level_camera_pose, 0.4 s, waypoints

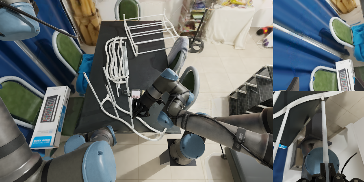R -21 722 270, -57 71 -41, 58 0 -81, 9. L -405 230 465, -53 65 54, 78 62 1, 88. Camera 972, 0 86 52, 100 0 0
R495681317443571459558500419009 L399558366447565554578562501088

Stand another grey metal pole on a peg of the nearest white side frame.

R495683318443571459558500419000 L399558366447565554578562502088
